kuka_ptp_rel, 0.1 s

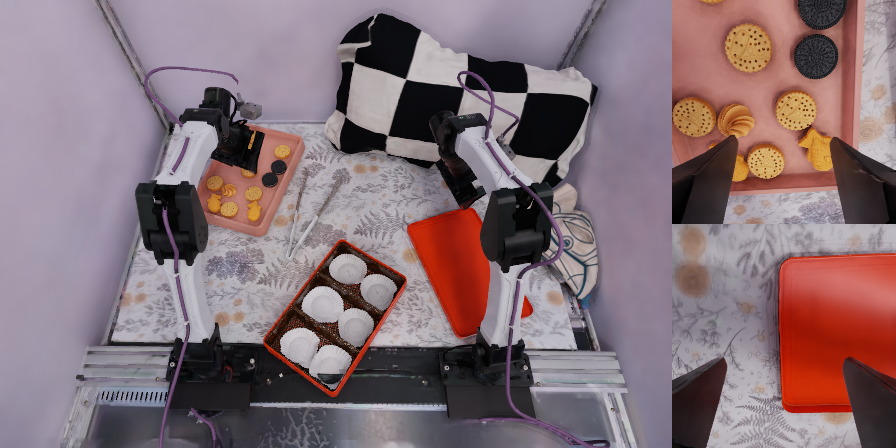R joints 11 120 106 -73 30 82, 413 -282 123, 14 -48 -87, -95 -30 2, 89. L joints -1 122 110 -52 11 17, 489 273 135, 44 -19 -88, -37 -93 1, 67. Camera -180 6 971, 50 2 -86, 1 -100 -2

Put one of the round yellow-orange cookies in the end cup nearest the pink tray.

L: PTP_REL {A1 -0.10, A2 0.07, A3 -1.13, A4 0.93, A5 -0.14, A6 0.08}
L: GRIP(66.4)
